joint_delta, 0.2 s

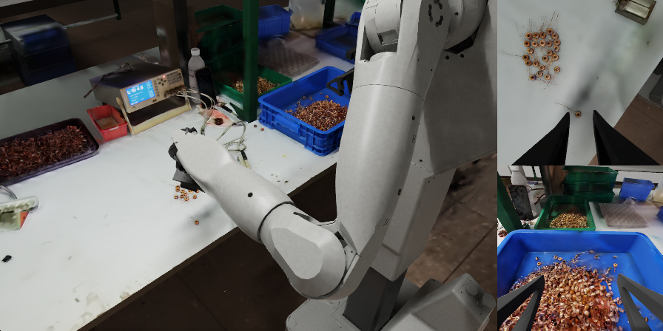R joints 31 -5 -3 125 -3 -27 0, 447 -260 175, 92 -2 -39, -1 -100 4, 89. L joints -27 40 14 -112 -23 32 72, 373 405 105, 22 -29 -93, -85 -53 -3, 28. Camera -349 883 858, 58 -53 -62, -67 -74 0

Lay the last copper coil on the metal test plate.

R502499498497499505501500 L472495532523508480490501
